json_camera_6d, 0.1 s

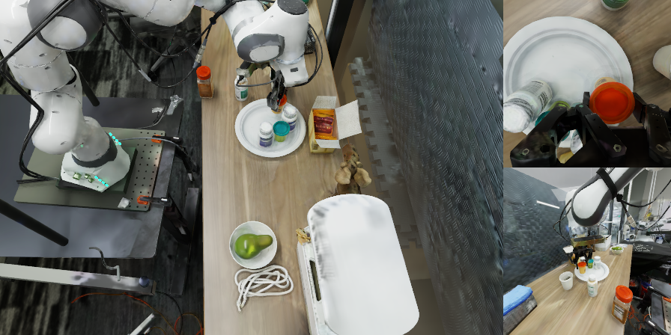R 84 -201 1072, -2 45 89, 47 -79 41, 51. Camera 931, 0 -45 -89
{"arm": {"position": [0.084, -0.201, 1.072], "rotation": [-0.885, -0.423, 0.194, 0.465, -0.786, 0.408], "gripper": 0.051}}

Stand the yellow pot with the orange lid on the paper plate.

{"arm": {"position": [0.084, -0.194, 1.081], "rotation": [-0.885, -0.411, 0.218, 0.465, -0.792, 0.395], "gripper": 0.010}}
